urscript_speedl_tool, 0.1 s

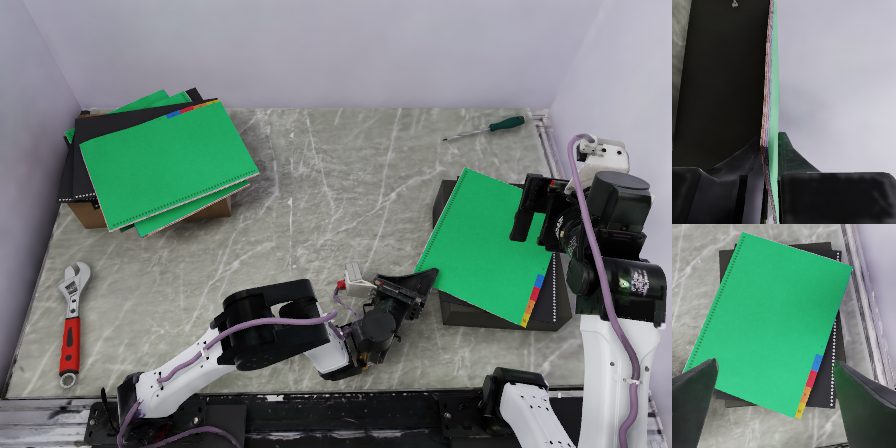R 340 659 422, 11 53 84, 99 1 -14, 87. L 199 887 437, 46 -1 89, -2 -100 0, 9. Camera 971, 2 85 52, 100 -2 0

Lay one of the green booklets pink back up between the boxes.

speedl(in_tool([0.000, 0.000, 0.000, 0.00, 0.00, 0.00]), a=5) # right
rq_move(0) # right
speedl(in_tool([0.000, 0.005, 0.002, 0.00, 0.00, 0.00]), a=5) # left
rq_move(255) # left
